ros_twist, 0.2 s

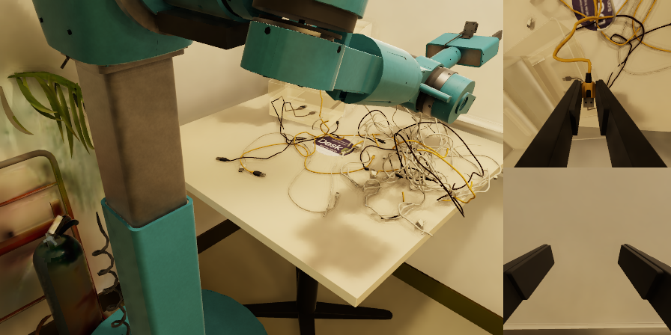R 897 -254 318, 99 -4 15, -6 -99 11, 71. L 631 130 165, 15 -3 -99, -98 15 -16, 15. Camera -332 -653 616, 59 61 -53, 72 -69 0

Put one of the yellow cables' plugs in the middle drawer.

right_twist: {linear: {x: 0.000, y: 0.000, z: 0.000}, angular: {x: 0.00, y: 0.00, z: 0.00}}
right_gripper: {position: 0.072}
left_twist: {linear: {x: 0.000, y: 0.000, z: 0.000}, angular: {x: 0.00, y: 0.00, z: 0.00}}
left_gripper: {position: 0.000}
